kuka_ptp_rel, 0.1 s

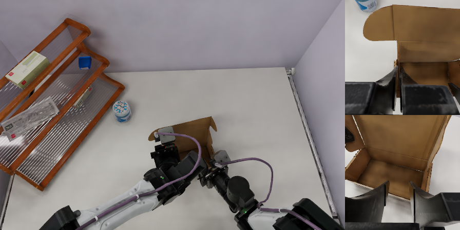R joints 33 95 14 67 3 1, 313 -110 61, 84 49 -23, 50 -86 -1, 43. L joints -55 107 73 -23 -51 -53, 335 16 109, 84 14 -53, 21 -98 6, 5. Camera 58 13 918, 46 -3 -89, -4 -100 1

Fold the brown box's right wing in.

R: PTP_REL {A1 -0.08, A2 -0.04, A3 -0.05, A4 0.01, A5 -0.08, A6 -0.02}
R: GRIP(44.5)
L: PTP_REL {A1 0.12, A2 -0.05, A3 0.06, A4 -0.26, A5 0.15, A6 -0.11}
L: GRIP(3.6)
